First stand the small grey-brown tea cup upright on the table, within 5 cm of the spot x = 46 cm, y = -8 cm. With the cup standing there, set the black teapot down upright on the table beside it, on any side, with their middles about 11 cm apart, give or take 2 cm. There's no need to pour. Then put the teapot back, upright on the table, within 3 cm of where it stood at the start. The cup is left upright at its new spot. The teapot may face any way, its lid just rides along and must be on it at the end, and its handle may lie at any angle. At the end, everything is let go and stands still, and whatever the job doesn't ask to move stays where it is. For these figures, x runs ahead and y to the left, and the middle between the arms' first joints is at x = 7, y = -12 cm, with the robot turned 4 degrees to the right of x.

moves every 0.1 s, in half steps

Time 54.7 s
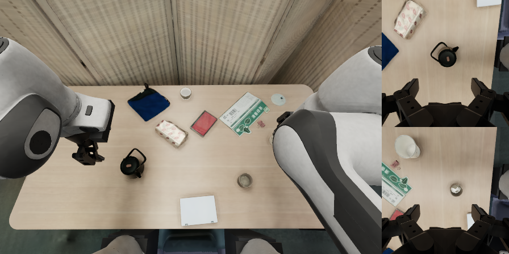C564 R565623289500600497497497400085e560537172 L438621294500600501499501400085e435537175

R496526493500492500500
R492550488500486500500
R491570482502484499500
R492568484503482501500
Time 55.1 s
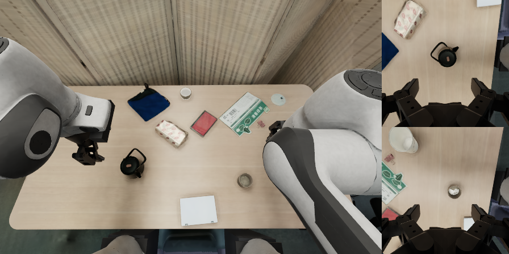C564 R563633287501600497507497400085e561537172 L438621294500600501499501400085e435537175

R492564484501482502500
R490564485501482502500
R491566486502482499500
R491568486502482499500
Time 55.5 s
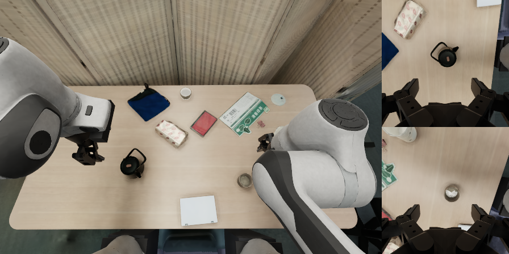C564 R561646283501600498520498402085e563536174 L438621294500600501499501400085e435537175

R493568485500482500500
R491566486501482502500
R492566488501482502500
R491568486503482501500
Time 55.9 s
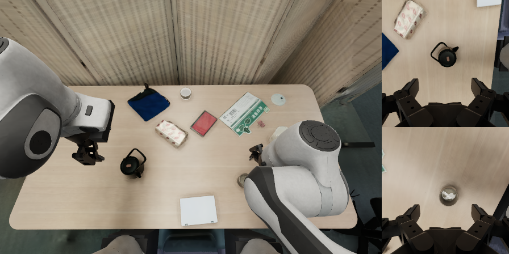C564 R560660280500600499533499406085e564534180 L438621294500600501499501400085e435537175

R496542493500490500500
R495534496500492500500
R496532498500490500500
R495544492500488500500
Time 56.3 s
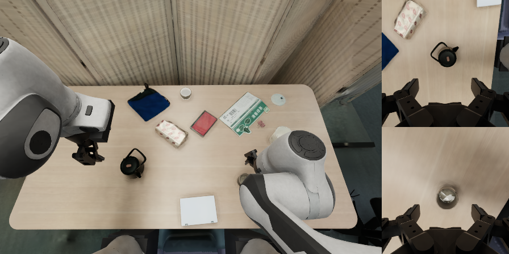C564 R558668278500600498540498408085e565532187 L438621294500600501499501400085e435537175

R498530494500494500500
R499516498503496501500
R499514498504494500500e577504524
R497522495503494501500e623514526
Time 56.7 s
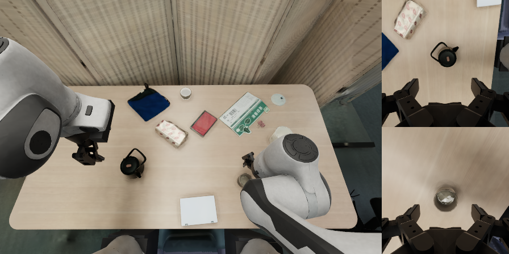C564 R558672278501600498543498410085e571531193 L438621294500600501499501400085e435537175

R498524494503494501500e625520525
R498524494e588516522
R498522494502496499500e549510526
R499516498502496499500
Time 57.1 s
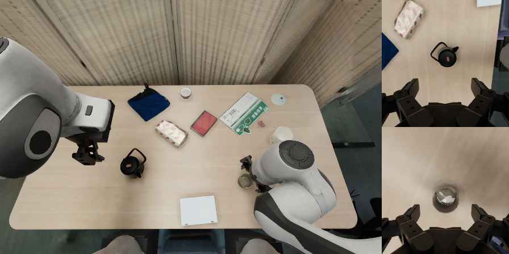C564 R557676276501600499546499411085e585533198 L438621294500600501499501400085e435537175

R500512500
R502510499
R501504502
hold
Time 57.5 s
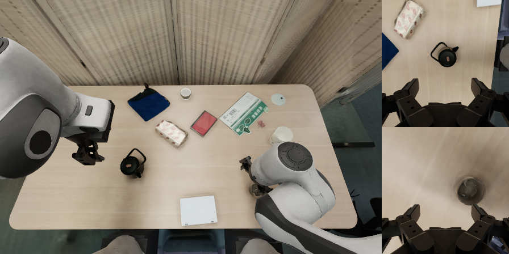C564 R557677276500600500547499412085e586533199 L438621294500600501499501400085e435537175

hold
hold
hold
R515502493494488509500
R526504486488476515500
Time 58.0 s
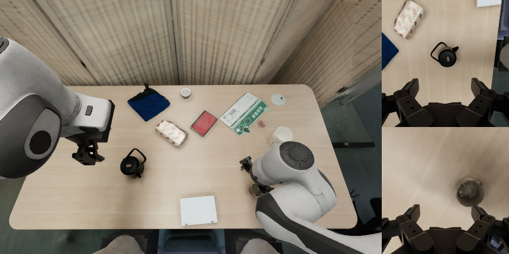C564 R558677276500600498550499413085e586533200 L438621294500600501499501400085e435537175

R536502482484474520500
R531500482486474519500
R529506482484472520500
R529510482485472521500
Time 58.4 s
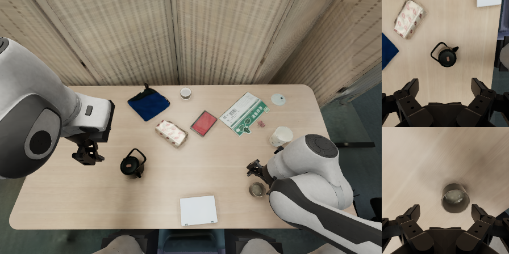C564 R566679271487598485568498427085e594537198 L438621294500600501499501400085e435537175

R523522483489480516500
R516536480492488510500
R503548482498494504500e494494561
R492548491e488494571
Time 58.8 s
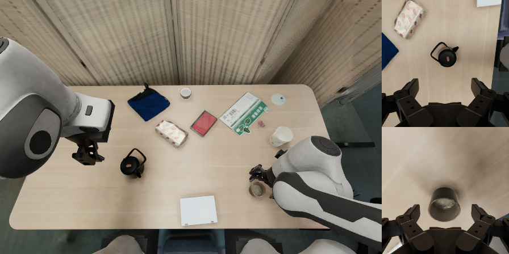C564 R569686268482596479574499432085e595537206 L438621294500600501499501400085e435537175

R489536493
R493528493
R499514498500500500460
R497506499498498501460
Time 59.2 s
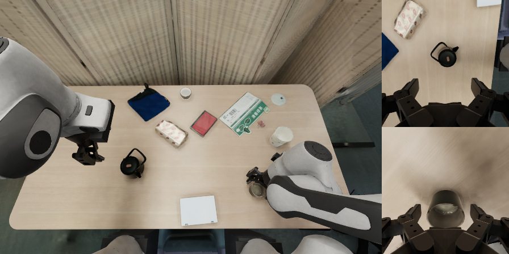C564 R568690267482596479574499432081e593536214 L438621294500600501499501400085e435537175

R499500498498498501460
R499500498498500501460
R499500498501500502460
R499500498501500502460
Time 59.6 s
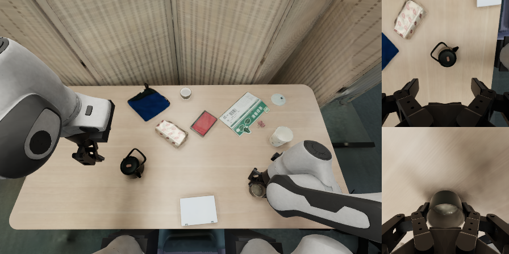C564 R568690267482596479574499433053e593536214 L438621294500600501499501400085e435537175

R499488498501500502460
R497474499500500500460
R500446500
R500428500e546528374
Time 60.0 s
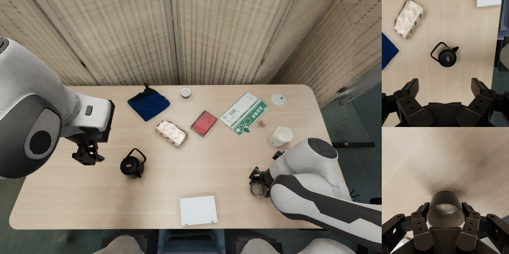C564 R567684267482596479574499433053e596537205 L438621294500600501499501400085e435537175

R502448499e535524409
R502482496
R499506498
R497504502
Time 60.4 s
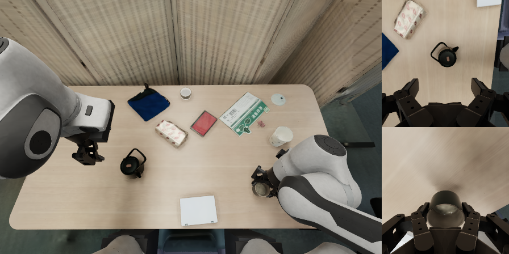C564 R567679267482596479574499433053e600540195 L438621294500600501499501400085e435537175

hold
hold
hold
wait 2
R473500510
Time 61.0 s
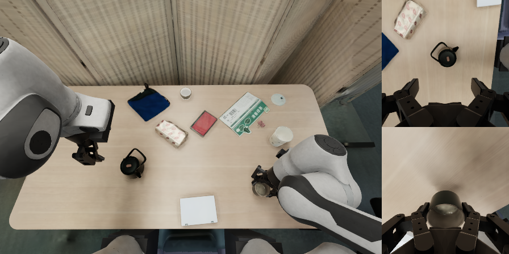C564 R567679267482596479574499433053e600539196 L438621294500600501499501400085e435537175

R449500521
R429500531
R434502530
R437502531
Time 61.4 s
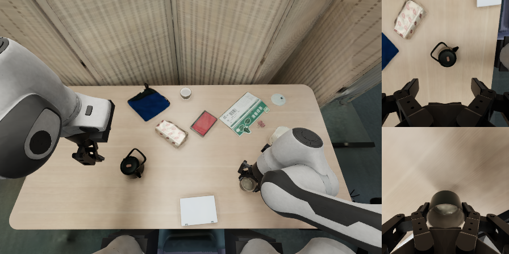C564 R554679272482596479574499433053e598538206 L438621294500600501499501400085e435537175

R437502528
R437502528
R436502529
R436502529
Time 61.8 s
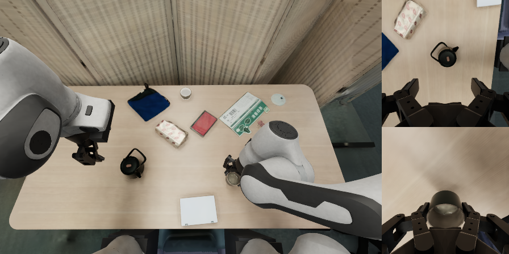C564 R540679278482596479574499433053e592536218 L438621294500600501499501400085e435537175

R437502531
R437502531
R437502531
R437504531
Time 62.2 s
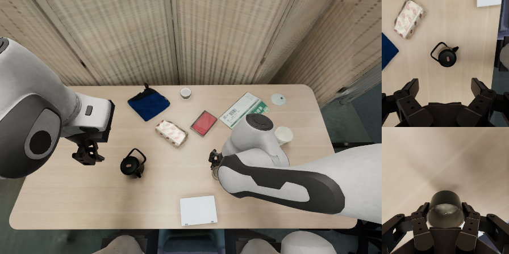C564 R527679283482596479574499433053e583535228 L438621294500600501499501400085e435537175

R437502531
R437502531
R437502531
R437502531
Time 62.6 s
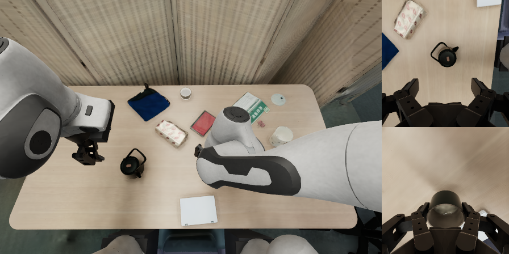C564 R513679289482596479574499433053e574536236 L438621294500600501499501400085e435537175

R437502531
R435502532
R437504531
R438506532
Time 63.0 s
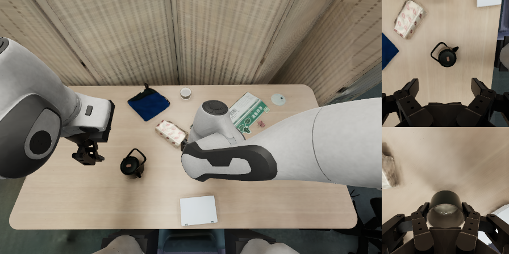C564 R499679294482596479574499433053e571540245 L438621294500600501499501400085e435537175

R437508531
R463506521
R470514517e506526539
R474518519e510530541
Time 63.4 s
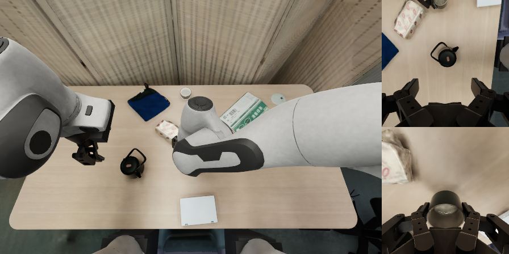C564 R492680298482596479574499433053e569543252 L438621294500600501499501400085e435537175

R462522519
R478512514
R495512508
R499518503e519522523
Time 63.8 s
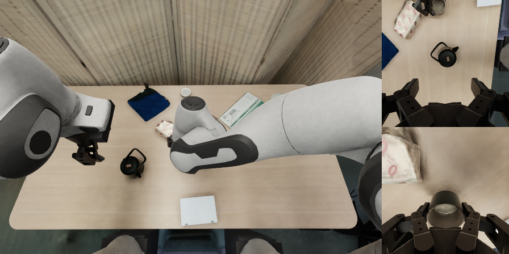C564 R487684300482596478574499433053e570549259 L438621294500600501499501400085e435537175

R498524504e525530532
R496520505
R500514507
R498512504
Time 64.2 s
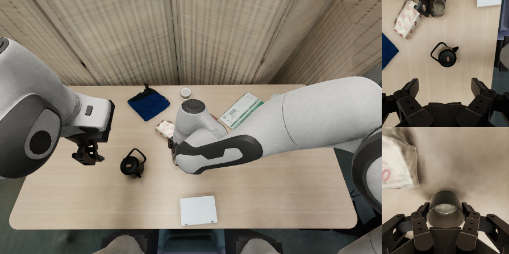C564 R487688300482596478574499433053e573553263 L438621294500600501499501400085e435537175

R495514503e513520517
R499516506e523528521
R500510507
R503502505
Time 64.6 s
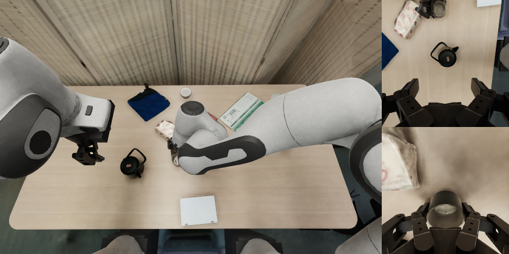C564 R486690300481596478574499433053e575557266 L438621294500600501499501400085e435537175

R502502503
R502502503
R502502503
R502502503
R502502503
R502502503
R502502503
R502500503500502500532 L502512503502506499460
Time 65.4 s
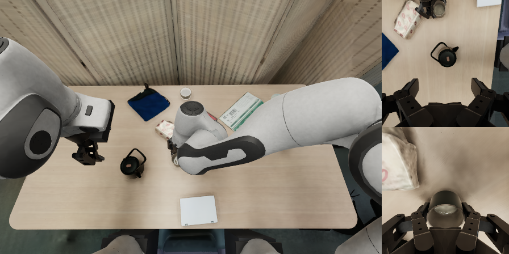C564 R486690300482596478574499433053e575556266 L438621294500600501498501400083e435537175

R502500503500502500532 L506524506503512498460
R502492503500502500532 L507536507503514498460
R499482503501500502524e521502496 L508538509503516498460
R500454500500500500515e531490482 L508536509504516500467
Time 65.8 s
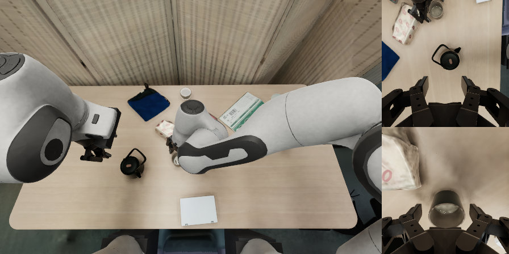C564 R486688300482596479574499432082e577556265 L439628295502600503488504401050e434537176

R506436498500500500506 L508534509504516500476
R521434496 L507536507503516498485
R534440490 L506534510503516498494
R551454487501500497500 L506536510505516497500
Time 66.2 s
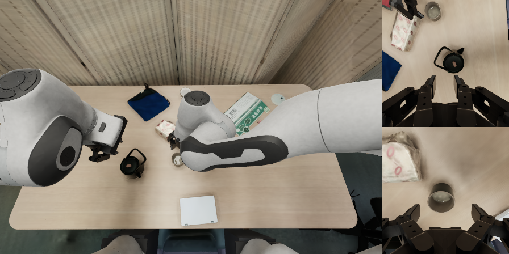C564 R490677300482596479574499432085e582551258 L441634296503600505478506403030e433536178

R559460489505500497500 L508536509505516497500
R564472488506500494500 L505536508503514498500
R564476485506500494500 L506536510503514498500
R565480487506500494500 L508534509504516500500
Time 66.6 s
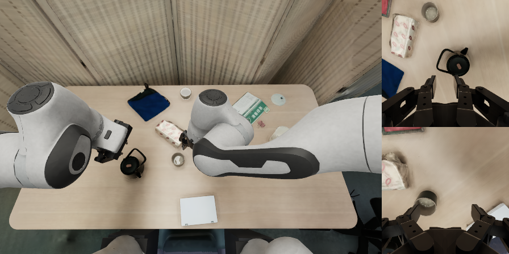C564 R504671298486598483574499432085e588544245 L442642298505600508466510406030e431534183

R565480487507500496500 L507536507503516498500
R567484486508500495500 L507536507503516498500
R567484486507500493500 L506536510505516497500
R568484488507500493500 L508536509505516497500
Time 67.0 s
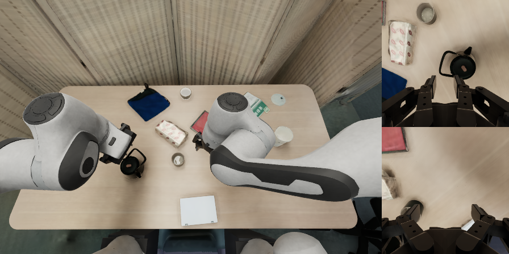C564 R518667296490599488573499432085e594541233 L444649299507599511455513412030e430533188

R566482489506500494500 L507536507503516498500
R565482487507500496500 L508536509503516498500
R568482488506500494500 L508536509503516498500
R565484487507500493500 L507536507505516497500
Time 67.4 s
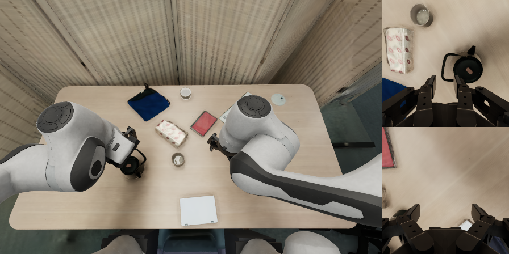C564 R531664294494600492573499432085e602542222 L445656300510599512445515418030e429531195

R564484488507500493500 L505536508505516497500
R559484489507500496500 L505532508503514498500
R552486488505500497500 L506530506503512498500
R541488490505500497500 L504522507503508498500
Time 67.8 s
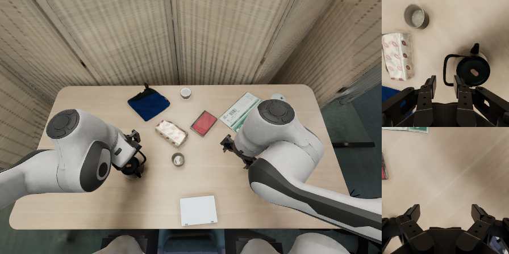C564 R543661293497600497573500432085e609544211 L446662301512598514438518424030e429530201

R520494494 L502512503
R516496495 L501510502500504500500
R517494496501498497500 L502510503500506500500
R523492495 L502512503502506499500
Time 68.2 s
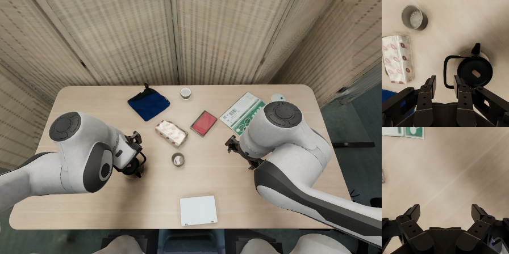C564 R547660292499600498574499432085e610545207 L447664301513598514435519426030e429530204

R518494495503500498500 L500512504
R514496496 L500508504502504499500
R514496496 L501510502
R514496496 L502510503500504500500
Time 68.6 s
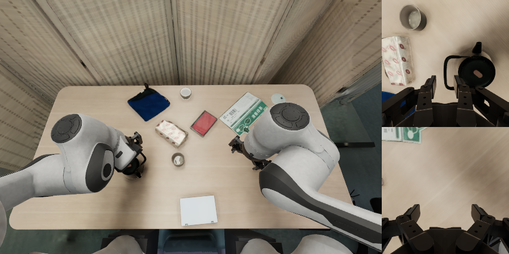C564 R550660291500600499574500432085e612546203 L447666302514598515433520428030e429530206

R514496496502500499500 L502508503
R508498497 L499504503
hold
hold
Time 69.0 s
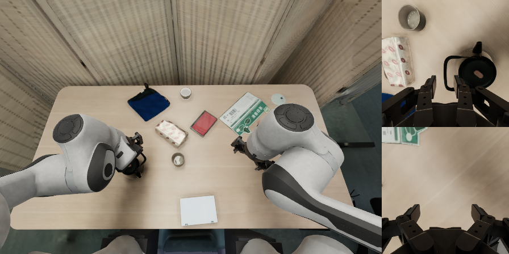C564 R551659291500600500574500432085e612547201 L447667302514598514433520429030e429530209

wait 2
L503522505
L507544507502502499500
L508556509
L508548509
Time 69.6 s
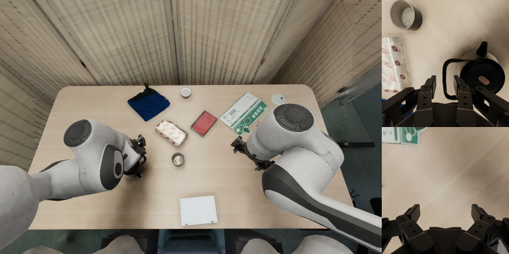C564 R551659291500600500574500432085e612547201 L448675303514598515432520429030e432530218

L505528508
L504520507
L501512502500500500470
L501506502500500500470
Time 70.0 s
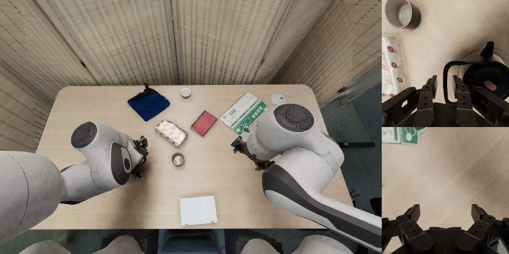C564 R551659291500600500574500432085e612547201 L449679304514598515432521429022e435531225

L500500500500500500473
L498500501500500500482
L500500500500500500491
L500500500500500500493
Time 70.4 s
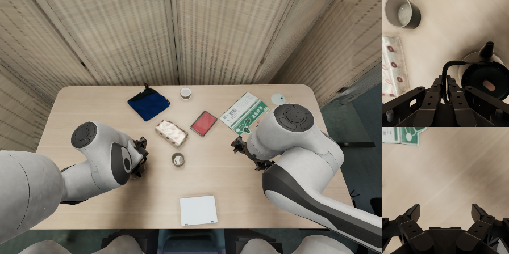C564 R551659291500600500574500432085e612547201 L449679304514598515432521429007e435531224

L500486500500500500493
L500474500500500500493
L500444500
L502424499
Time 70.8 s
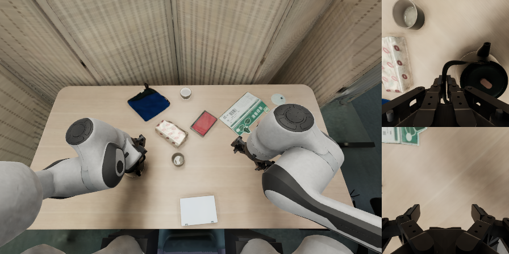C564 R551659291500600500574500432085e612547201 L449672304514598515432521429007e432530218

L501446497
L501482497
L502510499
L502504503
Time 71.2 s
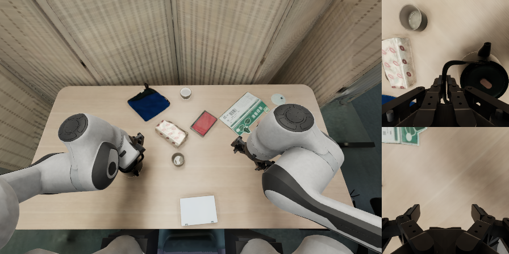C564 R551659291500600500574500432085e612547201 L449668303514598515432520429007e429530211

L500494504
L501494502
hold
hold
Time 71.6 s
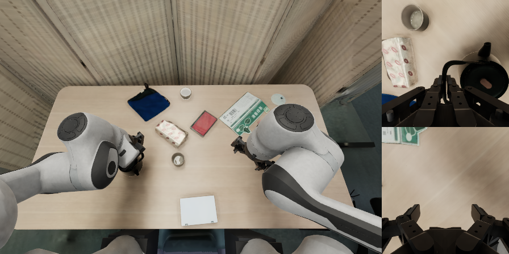C564 R551659291500600500574500432085e612547201 L449667304514598515432521429007e429530211

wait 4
L522498498
L546496497
L564496497
L566498499
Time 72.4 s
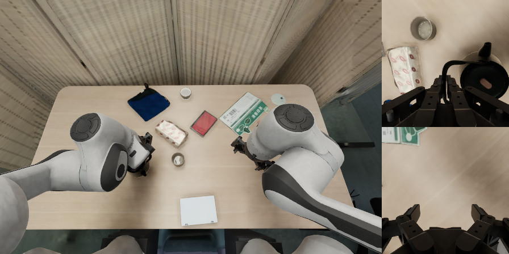C564 R551659291500600500574500432085e612547201 L458667303514598515432521429007e431530211

L560502502
L560506502
L537506502
L525518503
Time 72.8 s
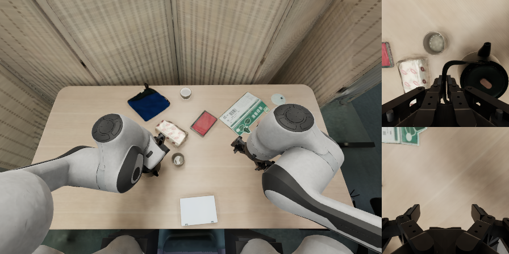C564 R551659291500600500574500432085e612547201 L468667303514598515432521429007e434529214

L518526503
L525532503
L517528504
L503522505
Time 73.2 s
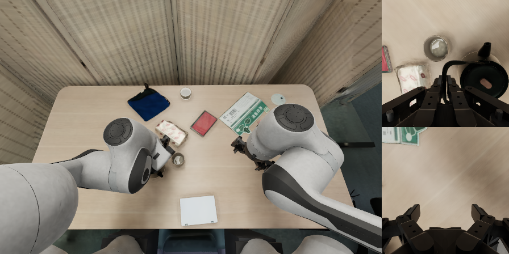C564 R551659291500600500574500432085e612547201 L472673303514598515432520429007e438530220

L497520502
L499518503
L502516503
L500516504
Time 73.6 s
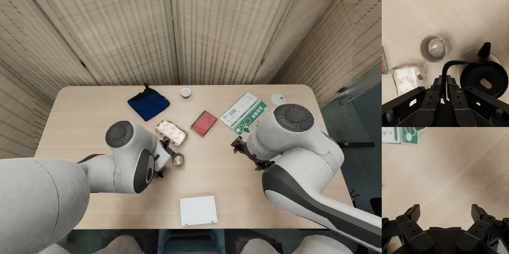C564 R551659291500600500574500432085e612547201 L471676303514598515432521429007e440530224

L499516503
L499512503
L497508502500500500524
L497506502498500501524
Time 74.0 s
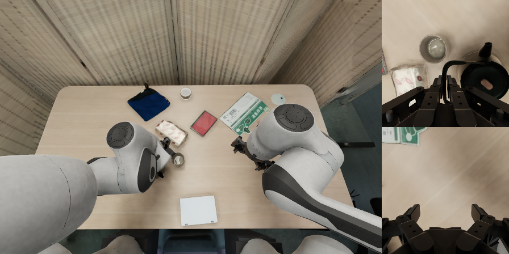C564 R551659291500600500574500432085e612547201 L472677303515598515433521429013e442531225

L497506502499500503522
L498504501499500503513
L497504499500500500505
hold
